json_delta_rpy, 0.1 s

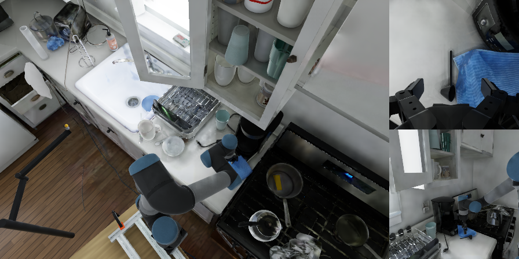R 484 6 81, -3 -2 -100, 71 -71 0, 85. Camera 3 -178 1457, 35 29 -89, 64 -76 0

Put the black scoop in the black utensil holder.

{"arm": {"position": {"x": -0.1, "y": 0.0, "z": -1.3}, "grip": 0.95}}
